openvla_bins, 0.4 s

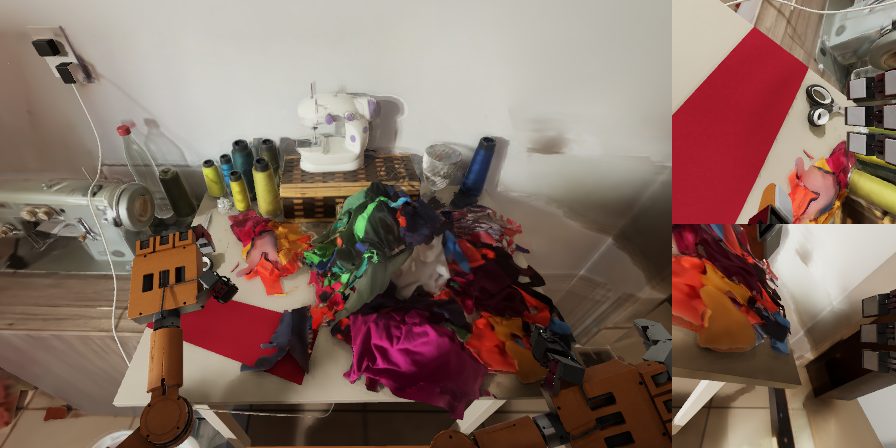R 432 223 594, -1 -9 100, -87 -48 -5, 114, tips -129 -30 147, -227 -162 111, -203 -195 108, -175 -220 96. L -277 135 731, 16 60 78, -86 -30 41, 98, tips -133 47 138, -191 158 120, -166 187 118, -137 210 107. Base. Camera 679, -1 -71 -70

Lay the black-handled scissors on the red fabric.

128 128 128 128 128 128 255 128 128 128 128 128 128 128 128 128 128 128 128 89 112 153 92 65 76 214 128 127 129 124 131 126 124 132 126 124 132 126 128 128 128
